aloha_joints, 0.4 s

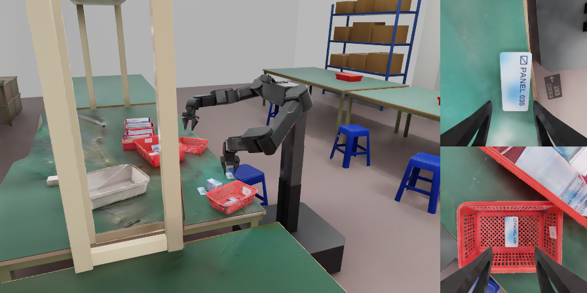R joints -43 63 44 -79 -69 39 66, 456 -396 155, 26 27 -93, 74 -67 2, 49. L joints 63 -33 -97 95 53 -31 -64, 355 104 29, -1 -7 -100, -98 18 -1, 49. Camera 982 1690 807, -32 -88 -34, -94 34 0
[1.105, -0.575, -1.687, 1.659, 0.922, -0.544, -1.120, 0.49, -0.759, 1.096, 0.763, -1.382, -1.198, 0.686, 1.158, 0.49]

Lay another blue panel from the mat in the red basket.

[1.087, -0.570, -1.689, 1.658, 0.910, -0.531, -1.121, 0.50, -0.759, 1.096, 0.763, -1.382, -1.198, 0.686, 1.158, 0.50]
